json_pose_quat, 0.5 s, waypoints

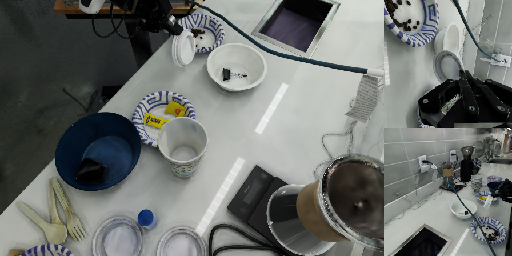R 503 209 140, 39 80 -45, 18 41 89, 7. Camera 959 240 540, -46 1 -89, 1 100 0
{"arm": {"position": [0.503, 0.209, 0.140], "rotation": [0.123, 0.183, 0.831, 0.511], "gripper": 0.007}}

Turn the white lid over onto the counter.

{"arm": {"position": [0.515, 0.189, 0.122], "rotation": [0.161, 0.212, 0.775, 0.573], "gripper": 0.000}}
